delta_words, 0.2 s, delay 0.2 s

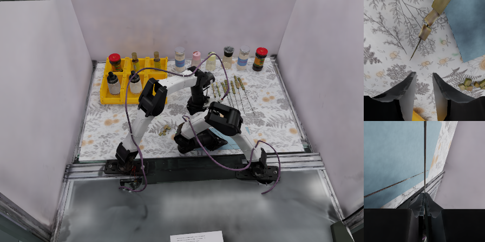R 204 1109 723, 75 43 50, 35 -90 25, 1. L 60 1084 885, 15 98 -13, -41 -6 -91, 24. Camera 1155, 0 79 61, 100 0 0

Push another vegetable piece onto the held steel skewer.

R right 0 close 1 L left 41 up 2 near 6 tipaway 2 ccw 52 open 1
